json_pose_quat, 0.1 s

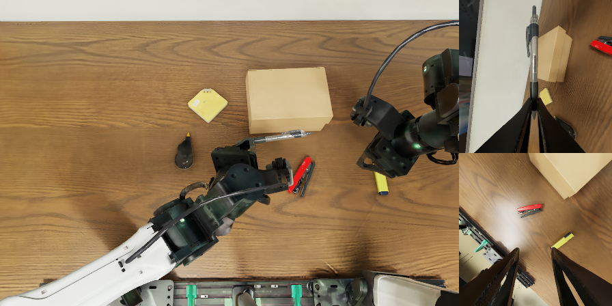R 261 -236 218, 7 25 -97, 74 -66 -12, 45. L 285 -7 215, 84 -33 -44, -51 -19 -84, 10. Camera 66 34 789, 33 -1 -94, -1 -100 0
{"right": {"position": [0.261, -0.236, 0.218], "rotation": [0.100, -0.908, -0.400, -0.081], "gripper": 0.045}, "left": {"position": [0.285, -0.007, 0.215], "rotation": [0.210, -0.599, 0.600, -0.487], "gripper": 0.010}}

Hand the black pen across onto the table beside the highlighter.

{"right": {"position": [0.271, -0.197, 0.234], "rotation": [0.141, -0.852, -0.494, -0.100], "gripper": 0.044}, "left": {"position": [0.271, -0.039, 0.196], "rotation": [0.243, -0.499, 0.686, -0.471], "gripper": 0.000}}
